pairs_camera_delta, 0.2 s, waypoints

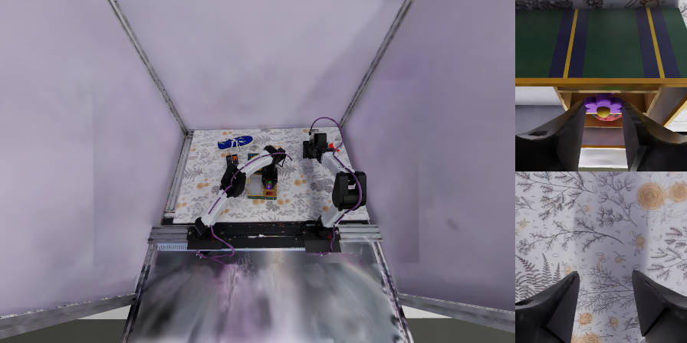R 309 -107 1031, -2 -25 97, 100 -5 1, 50. L 68 85 1009, 1 62 78, 100 5 -5, 32. Camera 958, -2 -50 -86

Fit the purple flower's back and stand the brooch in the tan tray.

R: position x=+0 y=+0 z=+0 rotation rx=-0.1 ry=+0.0 rz=+0.0 grip=+1 | L: position x=+3 y=+0 z=-1 rotation rx=+0.3 ry=+0.9 rz=-0.4 grip=-32
